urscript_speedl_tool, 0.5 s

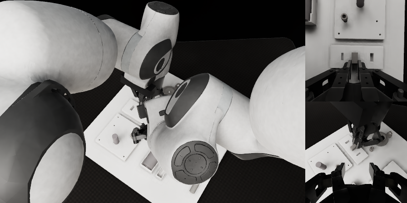R 7 651 304, -17 81 56, 96 0 29, 48. L -20 731 407, -13 97 -20, -84 0 55, 11. Camera 771, 0 87 50, 100 0 0

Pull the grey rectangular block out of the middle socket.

speedl(in_tool([0.000, 0.000, 0.000, 0.00, 0.00, 0.00]), a=5) # right
rq_move(112) # right
speedl(in_tool([0.009, -0.001, -0.040, 0.02, -0.01, -0.08]), a=5) # left
rq_move(255) # left
